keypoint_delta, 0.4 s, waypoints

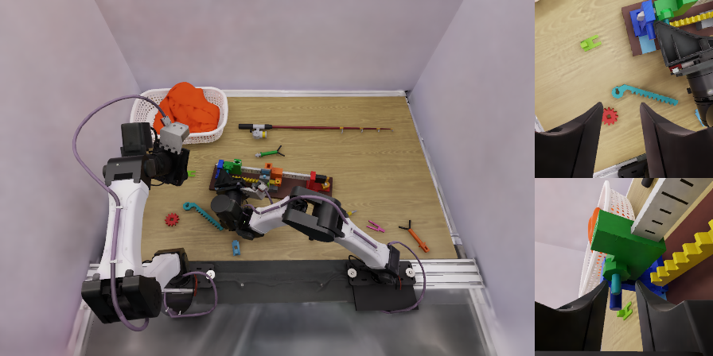R -135 864 500, 3 7 100, 39 92 -7, 29. L -249 725 428, 25 76 60, 92 0 -38, 41. Camera 938, 0 87 49, 100 -1 0

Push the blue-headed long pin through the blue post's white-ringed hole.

R503490460493495500495505500 L500499500505502497496502501
